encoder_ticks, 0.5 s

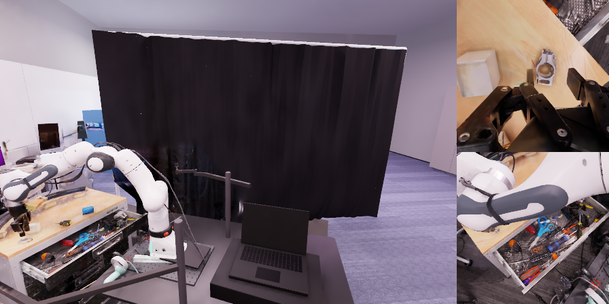R joints 27 32 -2 -88 1 121 -13, 628 303 57, -1 0 -100, -61 79 0, 42. Camera -738 932 755, 31 -92 -24, -95 -32 0
2359,2416,2026,1042,2059,3422,1899,42

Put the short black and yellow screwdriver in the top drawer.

2330,2303,1991,885,2073,3465,1912,48
